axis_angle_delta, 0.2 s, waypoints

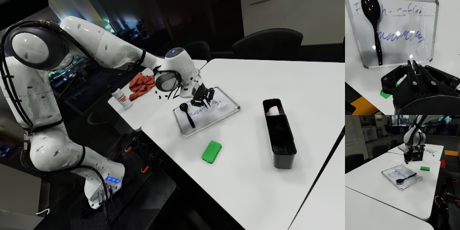R 594 -195 108, 17 -1 -99, 83 -53 15, 12. Camera 217 -627 620, 29 72 -63, 65 -63 -42

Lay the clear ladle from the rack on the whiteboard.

position: 0.2 4.0 -1.6; rotation: 0.51 -0.83 0.22 6.2; gripper: 0.0
